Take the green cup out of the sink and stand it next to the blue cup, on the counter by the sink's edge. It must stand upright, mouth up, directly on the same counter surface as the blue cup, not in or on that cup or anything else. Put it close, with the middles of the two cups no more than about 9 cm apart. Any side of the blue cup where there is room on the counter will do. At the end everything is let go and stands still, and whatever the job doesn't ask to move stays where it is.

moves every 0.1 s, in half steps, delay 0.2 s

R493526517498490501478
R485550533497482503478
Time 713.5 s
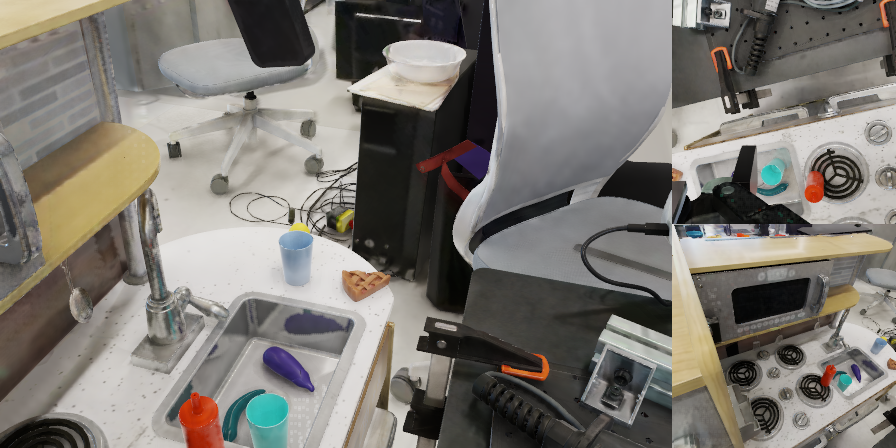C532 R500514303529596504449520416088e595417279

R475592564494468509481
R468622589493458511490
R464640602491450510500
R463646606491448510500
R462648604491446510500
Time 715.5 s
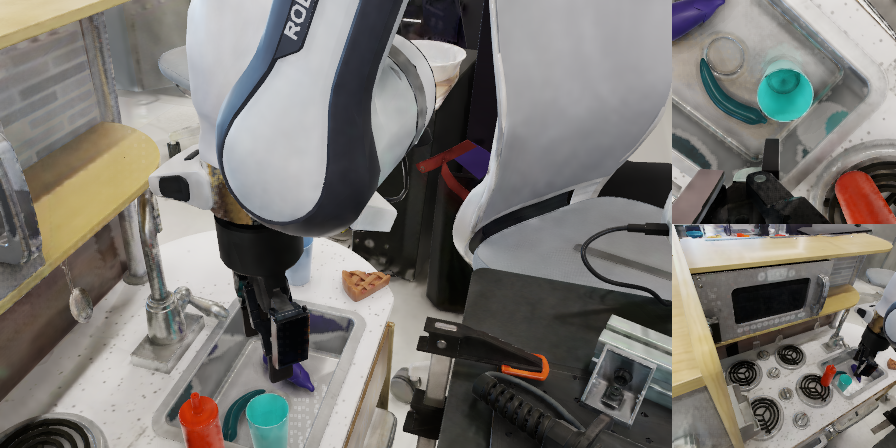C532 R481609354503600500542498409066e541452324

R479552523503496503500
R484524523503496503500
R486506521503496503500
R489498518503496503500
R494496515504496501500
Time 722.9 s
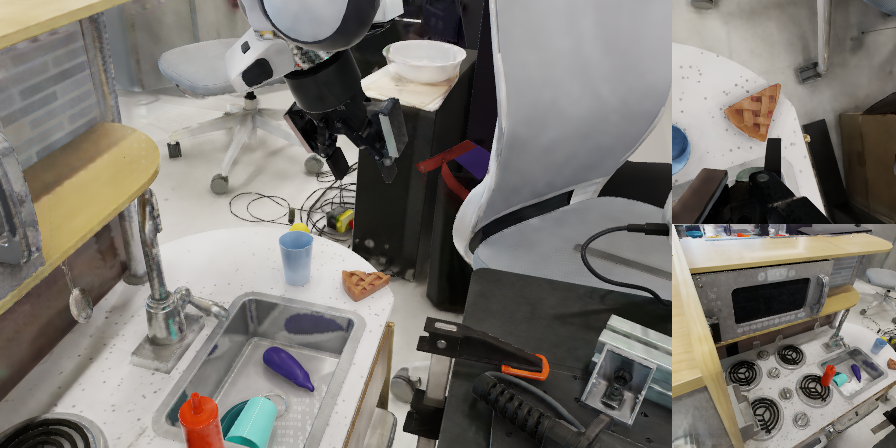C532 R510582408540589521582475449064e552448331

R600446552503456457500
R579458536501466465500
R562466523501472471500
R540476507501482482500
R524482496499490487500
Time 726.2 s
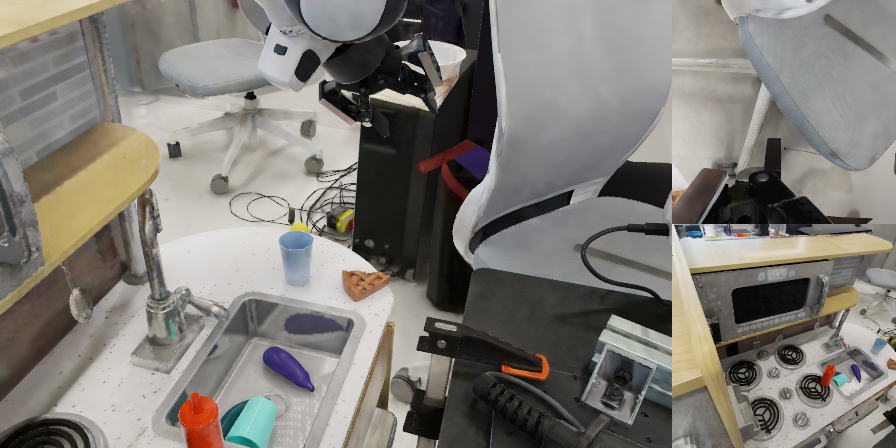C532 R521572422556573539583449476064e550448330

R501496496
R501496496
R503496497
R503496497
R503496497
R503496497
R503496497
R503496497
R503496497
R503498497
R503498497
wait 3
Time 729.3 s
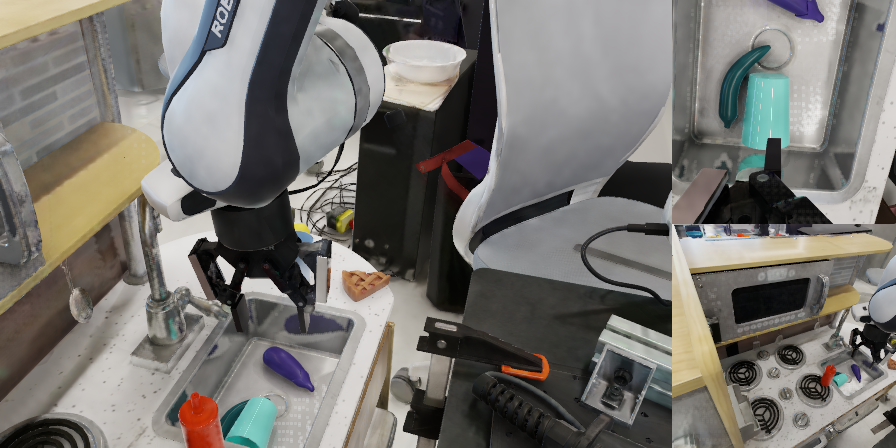C532 R480609365509600501598492484064e536456322

R481538487504508516500e479526492
R488526499504504509500e486520498
R492518506505502505500
R491512510503502505500
R491512512
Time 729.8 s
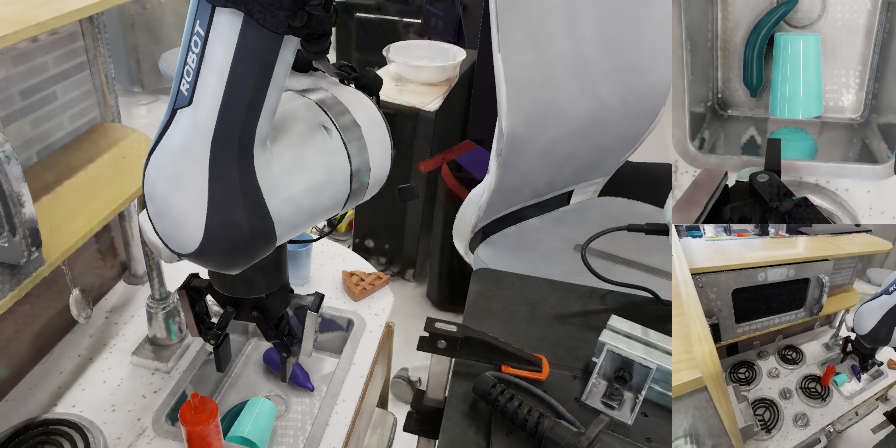C532 R476616358499600500597501478064e532459319

R491512510
R491512510
R494512509
R494512507
R495510505
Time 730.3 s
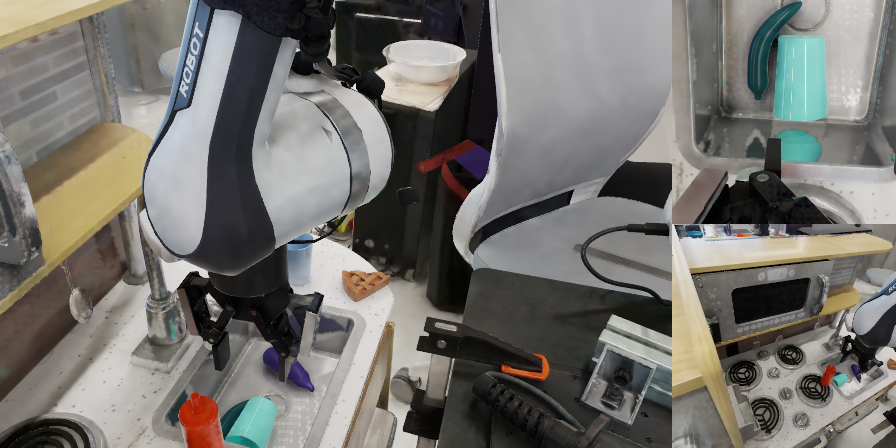C532 R476616359498600501597502477064e532460319

R495506503
R493502502
R495498503
R498498501
hold
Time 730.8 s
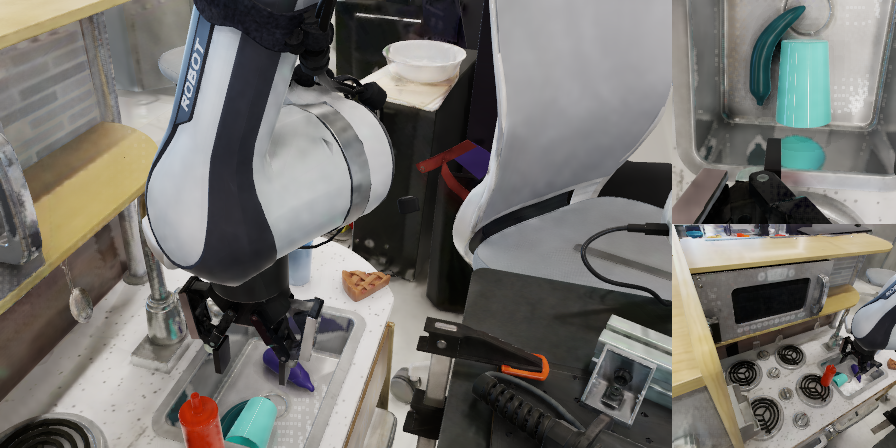C532 R476617359497600502597503477064e531461320

hold
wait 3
R494524498
R486548498
R482570499501502498500
R481586501
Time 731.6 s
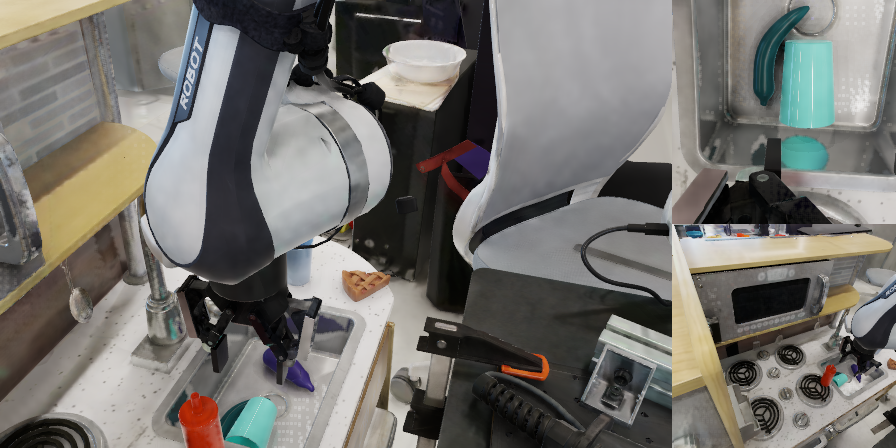C532 R475618359497600501597503477064e531462320

R482594504
R482596505
R484584506
R486572507
R485556508
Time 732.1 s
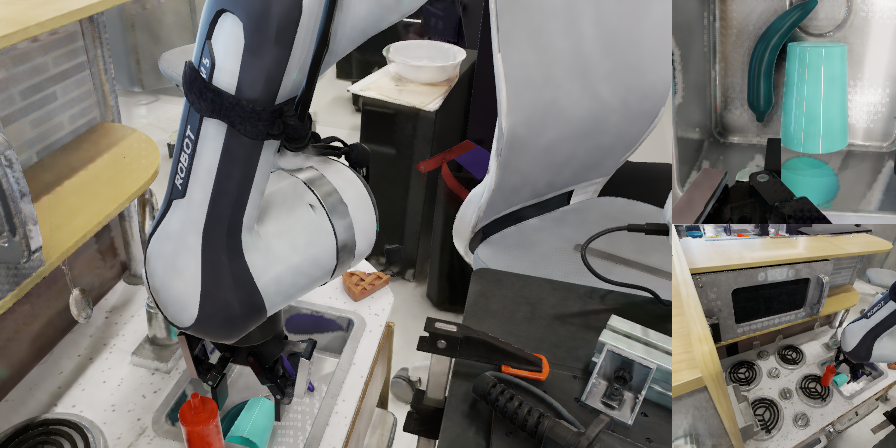C532 R474632358499600500597501477064e527473322

R487546509
R488534507
R488528507
R490518506
R490510506
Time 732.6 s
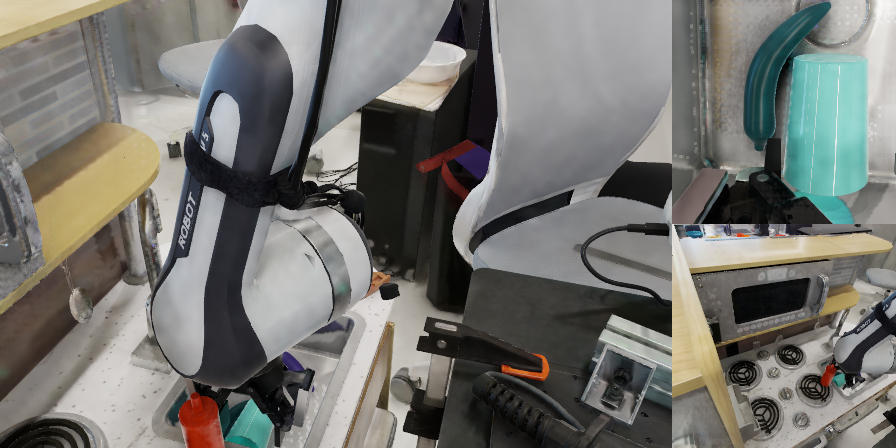C532 R473642359499600500597501477064e525483323

R493506504
R493502504
R495502503501504502460
R495502503501504502460
R497502503502504501460
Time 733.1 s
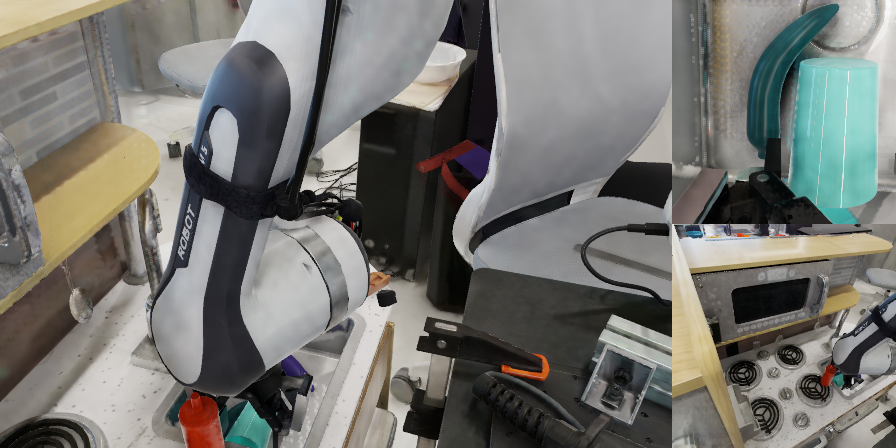C532 R473643359498600501597502477062e525485323

R498502501502504501460
R500502500502502501460
R500502500502500501460
R501502498500500500460
R502502499
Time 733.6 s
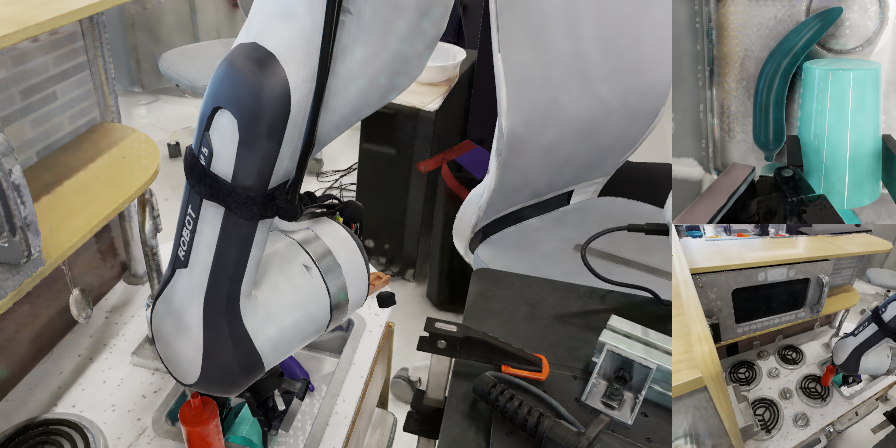C532 R472643360497600501597503475045e525485324

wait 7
R502478499
R502456499
R502412499
R504368499
R510332501
R519312499
R537308502490504491490
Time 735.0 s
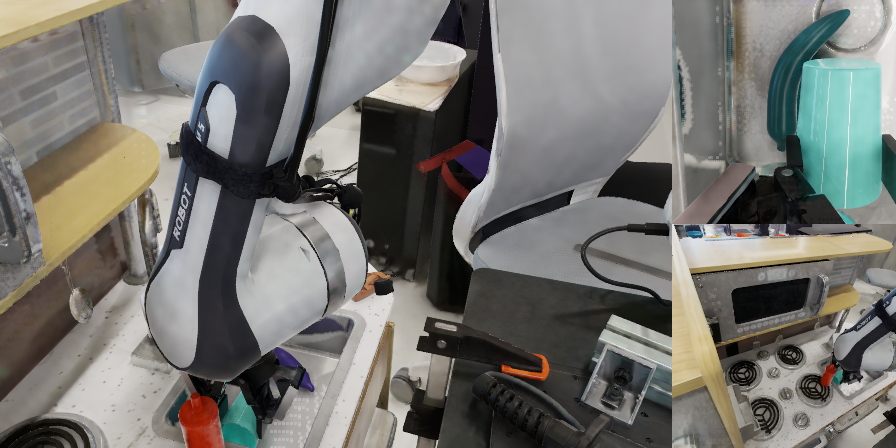C532 R470637361495600502597505475045e526479323

R550310505483510487490
R566320518476516483490
R575328529471518484490
R589350547469520483490
R598370559469522485490
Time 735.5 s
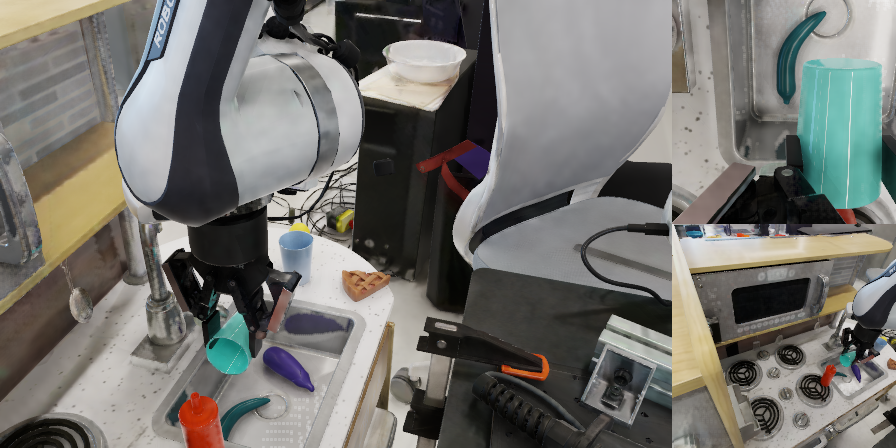C532 R472609364498600496596501471045e534458321

R597404561470520488490
R587430561472516490490
R566454547477510494490
R547468533480506497490
R523476514486502498490
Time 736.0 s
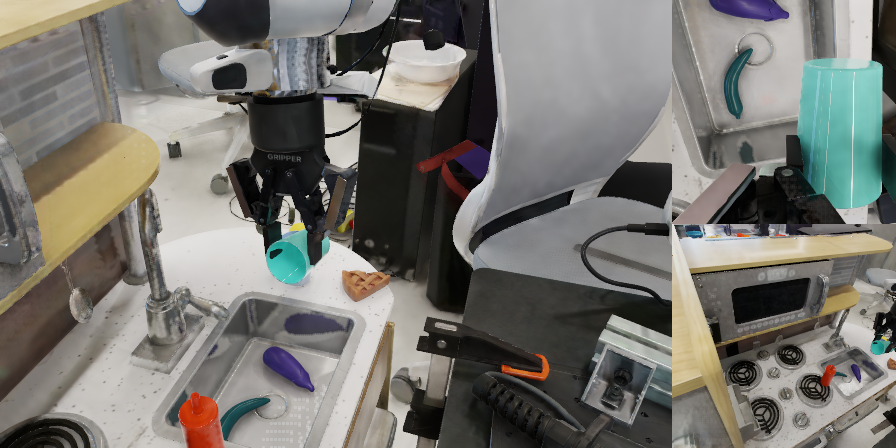C532 R487592376505598482591488459045e545449325

R506482502490498499490
R497484495494496500490
R496484493494496500490
R498484493494496500490
R498482493494496500490
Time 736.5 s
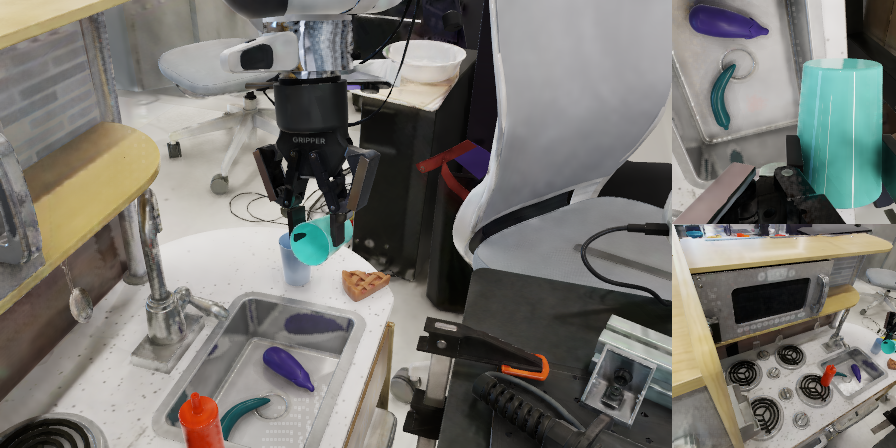C532 R493590381505597476588484456045e548449329

R499484498
R500488500
R502492501
R502496499
R502498499
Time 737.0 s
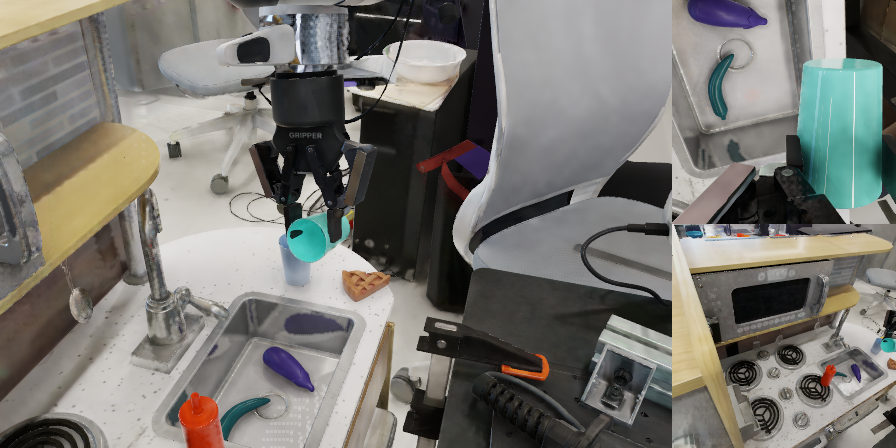C532 R492588381506596473589483458045e548449328

R502498499
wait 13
R505502497498504499490e500500500
R514512495494510498490e498504501
R525522492489522495490e490514506
R538536490481536493490e483524508
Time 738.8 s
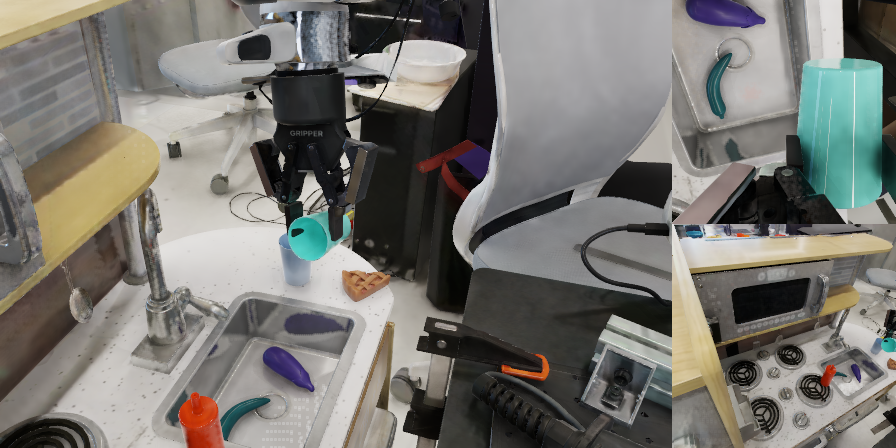C532 R492588381506596473589483458045e548449328

R544548489476548489490e474538512
R544560491472558488490e465552515
R540566496471566486490e458564518
R532564504468572487490e454572517
R518558517470574490490e450578516
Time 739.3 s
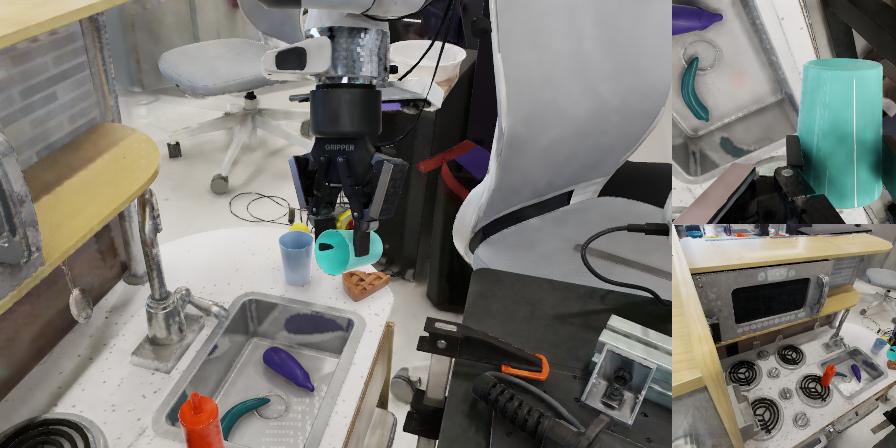C532 R500591377500592460578475442045e546451329

R505550535473574493490e449584513
R492542552476572496490e449586511
R480532565480568499490e450586507
R473522576484562504490e451586503
R467514582488554505490e454584500
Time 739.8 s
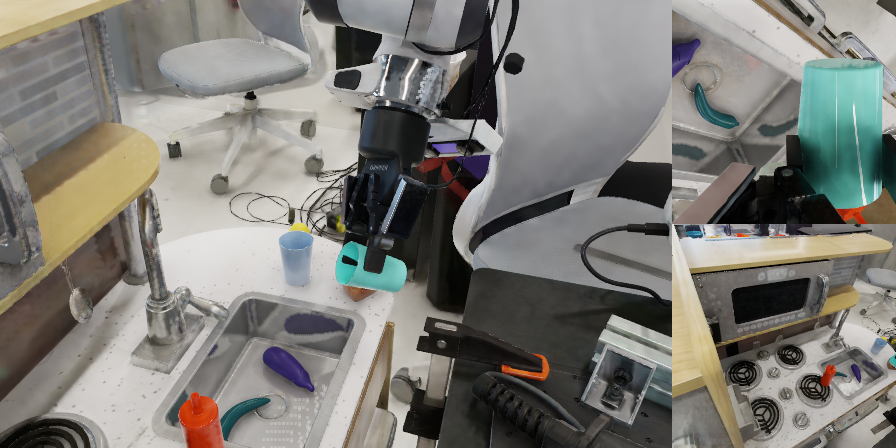C532 R504597379475581447540459418045e540460330

R465506584492546506490e457580499
R465502577494536507490e463574498
R467502568497528505490e468568497
R475506555497520503490e473560499
R484516537498512499490e477552500
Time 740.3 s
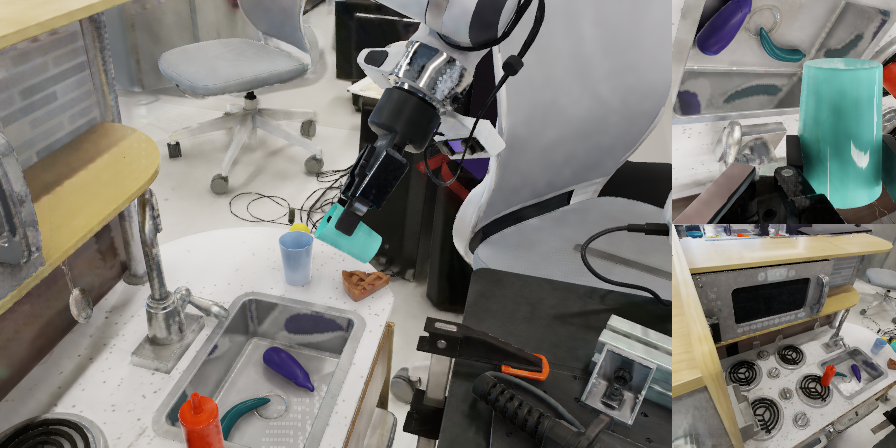C532 R499594392451574454516456412045e535468330

R494524521497506495490e483544502
R500530508496502493490
R503532503496500491490
R503530503496500491490
R503530503496500491490
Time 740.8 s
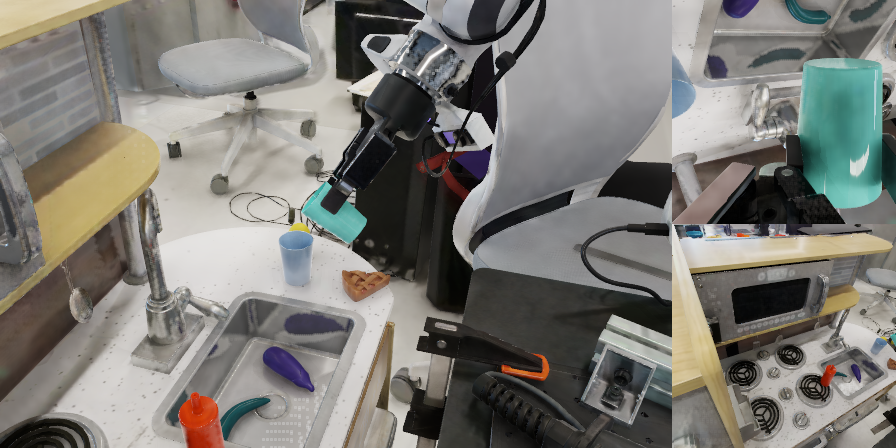C532 R495591399443572460510458410045e532473329

R503526503496500493490
R504520501497498495490
R502512501
hold
R499496502
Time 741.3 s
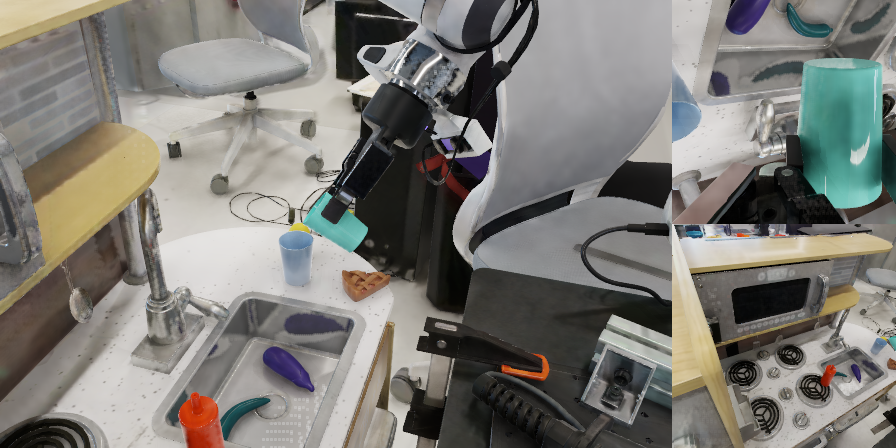C532 R495594399446573458509456411045e531476329

R499492502
R499492502
R500494500
R501496498
R499496498
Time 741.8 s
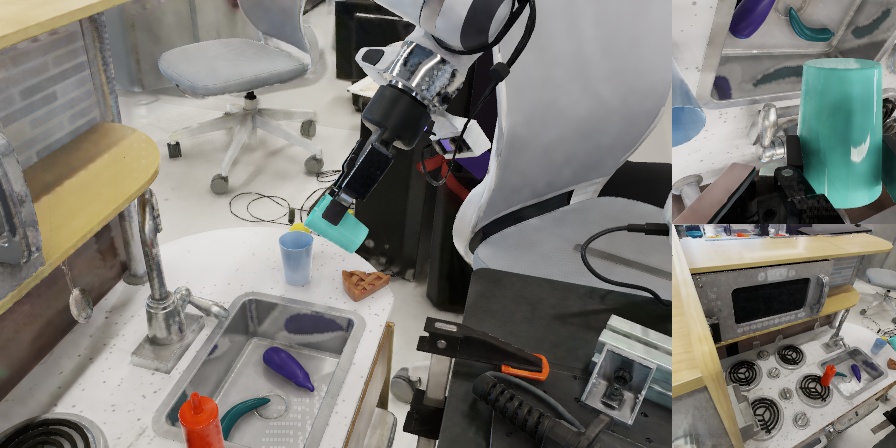C532 R495595400446573458509456411045e531477330

R499496498
R499496498
R499496498
R499496498
R499496498
R501496498
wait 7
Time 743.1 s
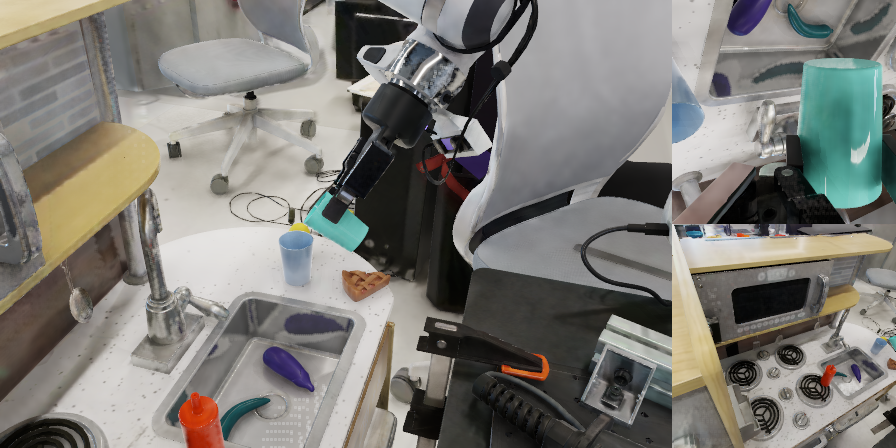C532 R495594399446573458509455411045e531476330

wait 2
R500502515508504508490
R501502527514508518490
R500502548524516535490
R503504565531522546490
R505504574538526552490
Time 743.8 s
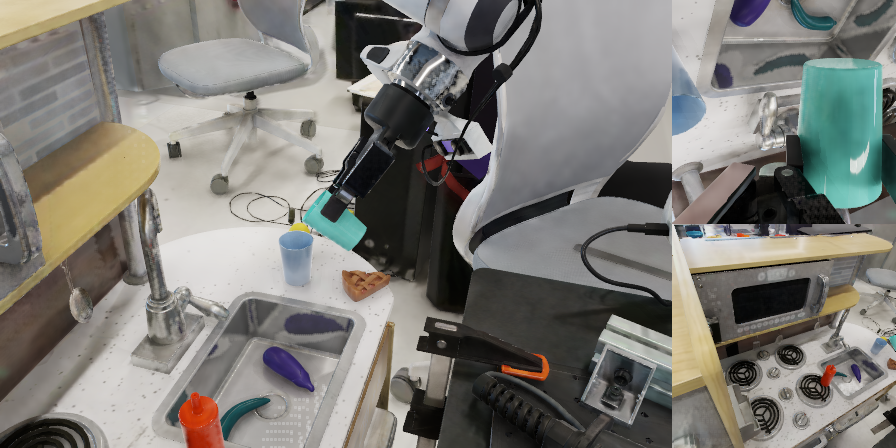C532 R495594401441571461510458410045e532476331

R508506577540526552490
R506506578542526553490
R503508575540526552490
R501514573539526554490
R504522569539524554490
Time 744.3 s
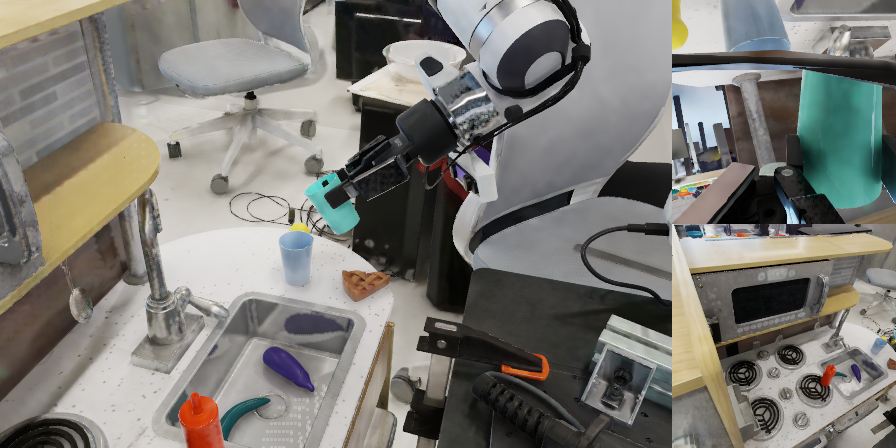C532 R495594412418555482506478403045e537477337

R508540562529516539490
R507558558519508522490
R502572546510500509490
R495580536507496504490
R492582521506494502490e499602510
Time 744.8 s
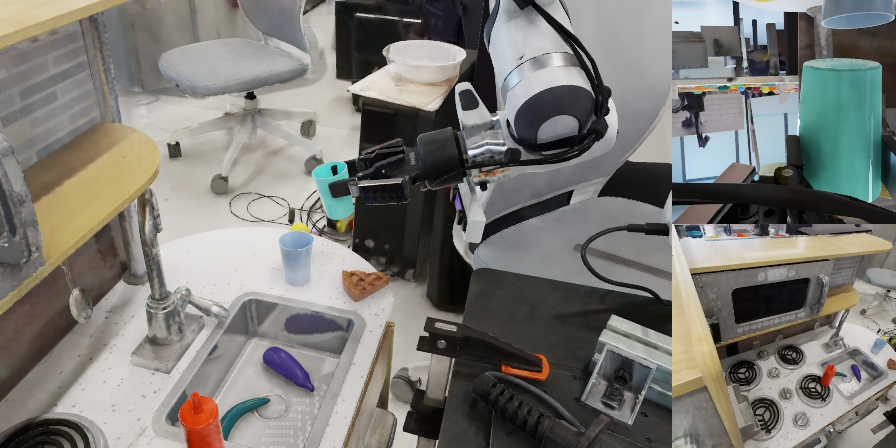C532 R496596425405529506493498400045e545484347

R495584511504494499490e497598505
R497578503502494499490
R500568500502494499490
R502550501502494499490
R501538502502494499490
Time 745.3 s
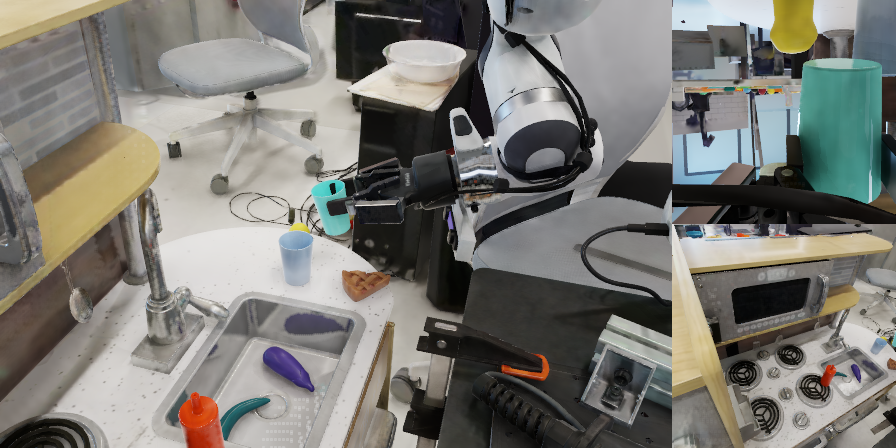C532 R495606428404528507493499400045e546495349

R503528503
R504524501
R506524500
R507526498
R505524497
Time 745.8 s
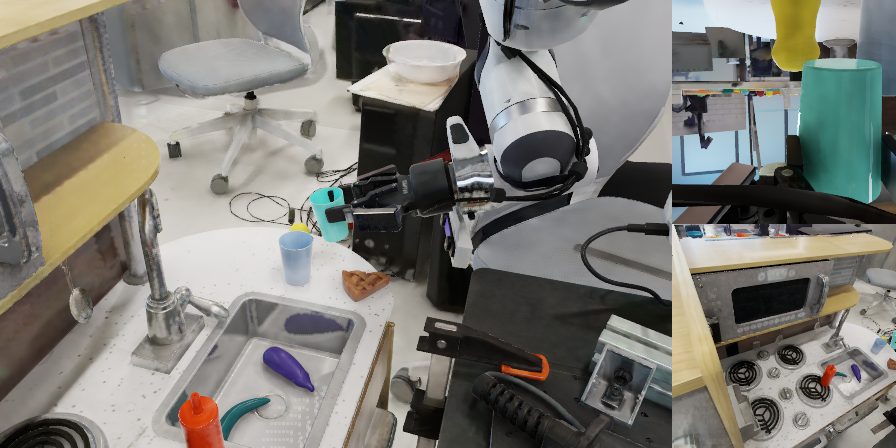C532 R495608428404528506493500400045e546498349

R503520497
R499512498
R496504499
R496498499
R498494499
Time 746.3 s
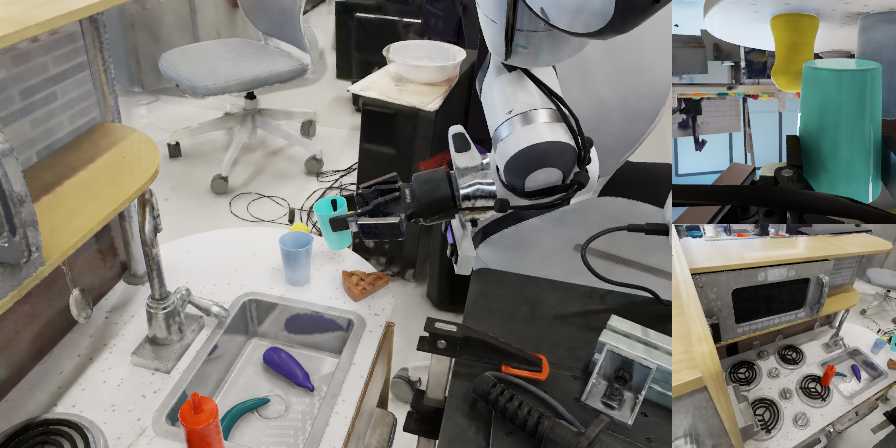C532 R496612428404528505495501400045e547502349

R500494500
R502496501
R502496501
hold
hold
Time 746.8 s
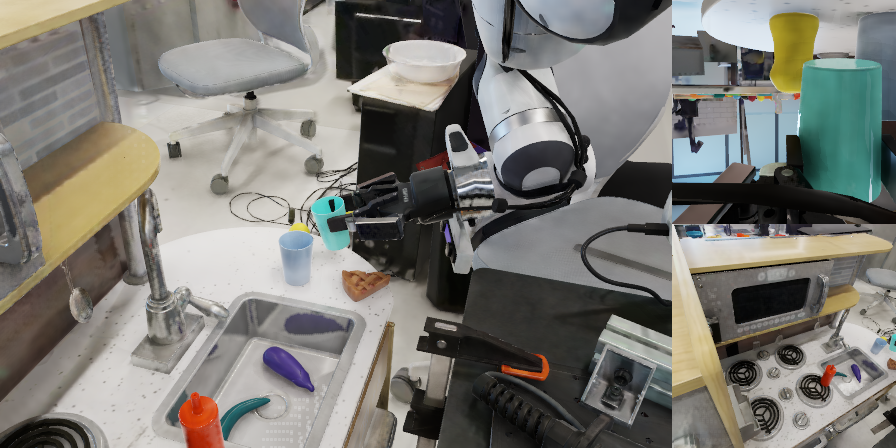C532 R495612428404528504496501400045e546502349

hold
hold
hold
hold
hold
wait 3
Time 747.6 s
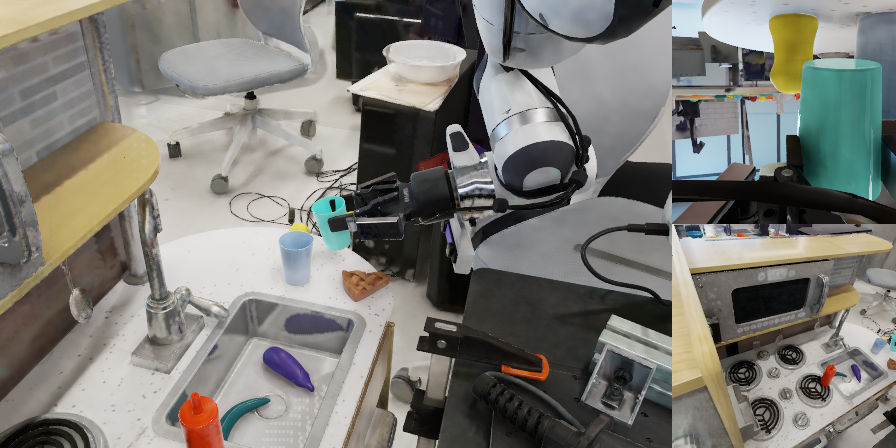C532 R496612428404529504496500400045e546502349

hold
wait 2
R499502498
R499518498
R499534498
R500542500
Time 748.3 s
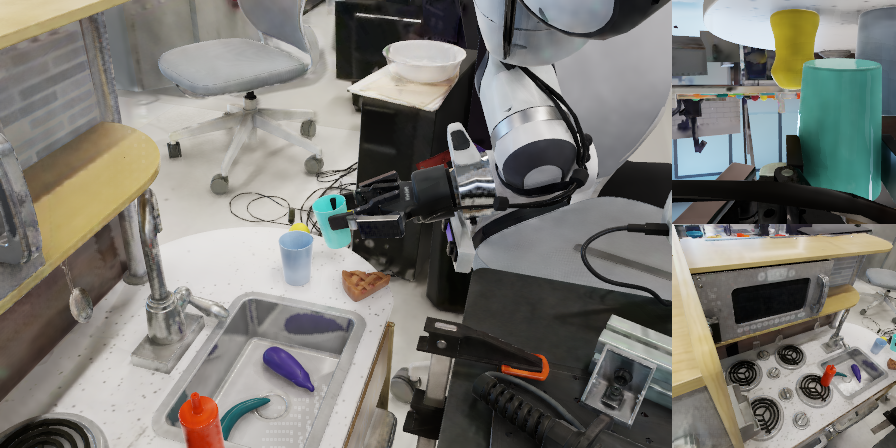C532 R496611428404528504495500400045e546502349

R501550502
R502550509
R501546513
R500540516
R500536516
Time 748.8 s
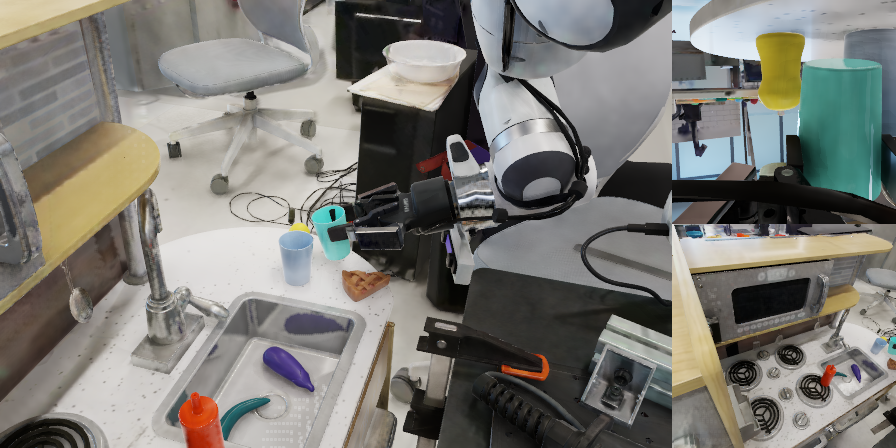C532 R496614426404528504495498400045e546503349

R500530516
R500526515
R498522514
R498520514
R498520514
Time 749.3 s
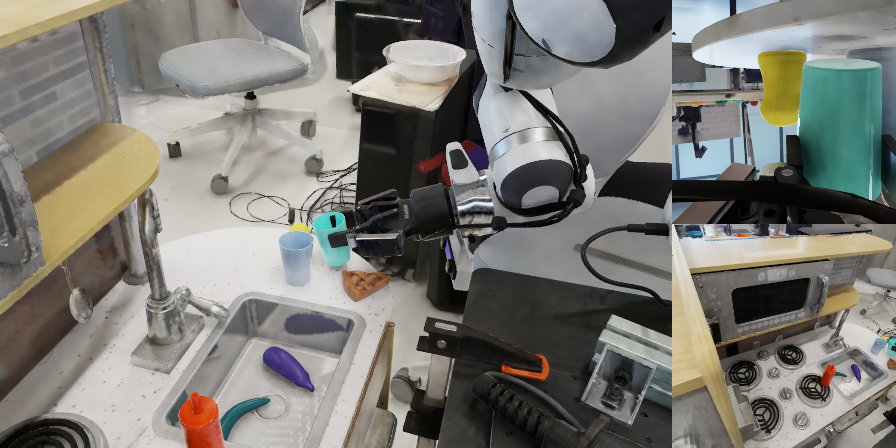C532 R496617426404528504495498400045e547506349

R501522513
R499518510
R500514508
R498506506
R499504502
